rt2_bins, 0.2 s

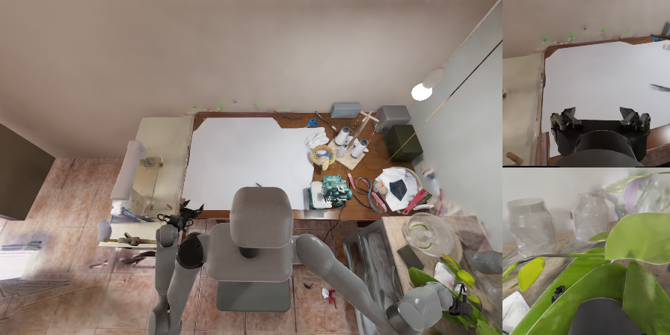R -246 -1010 196, -31 -80 -52, -93 37 0, 42. L 298 326 201, 79 -24 -57, -27 -96 2, 89. Camera -121 -28 1427, 47 3 -88, 2 -100 -2

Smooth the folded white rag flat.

0 128 131 128 128 128 128 142 128 128 128 128 128 128 0
